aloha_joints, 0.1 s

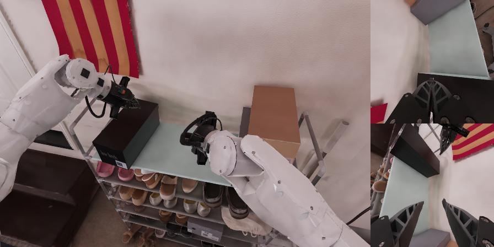R joints -17 -62 26 -103 -5 40 44, 534 87 408, 63 58 -52, 61 6 79, 42. L joints 4 -29 -23 -72 -7 5 -70, 593 334 392, 55 -32 -77, -82 -4 -57, 0. Camera 102 -42 859, 69 26 -68, 36 -93 0
[0.064, -0.513, -0.401, -1.249, -0.119, 0.094, -1.221, 0.00, -0.300, -1.077, 0.458, -1.793, -0.089, 0.691, 0.772, 0.49]

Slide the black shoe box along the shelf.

[0.070, -0.494, -0.390, -1.177, -0.101, 0.009, -1.236, 0.00, -0.369, -1.140, 0.441, -1.790, -0.143, 0.710, 0.716, 0.48]
